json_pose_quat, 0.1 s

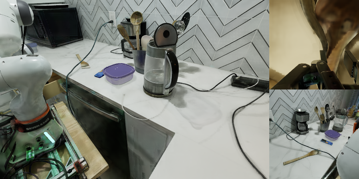R 588 -112 -168, -24 -21 -95, 79 -61 -6, 31. Camera -599 -59 403, 63 -53 -57, -66 -75 -2
{"arm": {"position": [0.588, -0.112, -0.168], "rotation": [0.043, 0.885, 0.437, -0.155], "gripper": 0.031}}

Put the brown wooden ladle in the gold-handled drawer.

{"arm": {"position": [0.588, -0.112, -0.167], "gripper": 0.006}}
